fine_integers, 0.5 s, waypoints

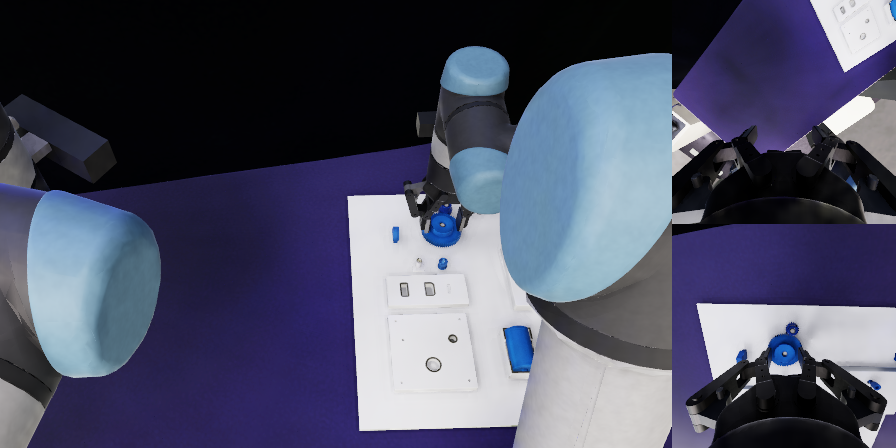R 535 -211 36, -1 0 -100, -14 -99 1, 43. L 331 251 317, 2 2 -100, -68 -73 -2, 85. Camera 7 61 803, 58 -11 -81, -19 -98 0
53532,-21109,3607,31298,-2127,-178,4308,33060,25150,31688,-29038,11387,-133,8495

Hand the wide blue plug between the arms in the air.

53475,-21097,5197,31297,-2133,-179,3381,33059,25151,31683,-29037,11388,-131,8500
